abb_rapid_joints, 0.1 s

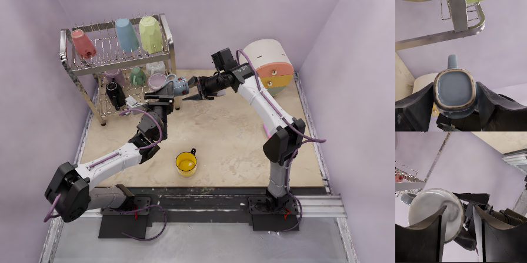R joints 30 113 119 -58 -38 106, 354 55 306, 11 77 -63, -85 -25 -46, 36. L joints -42 70 41 39 -45 -74, 357 115 331, 99 6 11, -10 -16 98, 56. Camera -169 15 954, 49 -1 -87, 0 -100 1
T_ROB_R: MoveAbsJ [30.5,112.8,119.3,-58.0,-37.5,106.3], vmax, fine, tool0;
T_ROB_R: g_MoveTo 35.6;
T_ROB_L: MoveAbsJ [-41.6,70.4,41.5,38.8,-45.2,-73.9], vmax, fine, tool0;
T_ROB_L: g_MoveTo 55.8;

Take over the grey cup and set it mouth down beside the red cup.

T_ROB_R: MoveAbsJ [24.3,112.4,121.9,-66.5,-40.7,98.3], vmax, fine, tool0;
T_ROB_L: MoveAbsJ [-39.4,66.1,41.8,31.2,-42.0,-71.0], vmax, fine, tool0;
T_ROB_L: g_MoveTo 15.3;
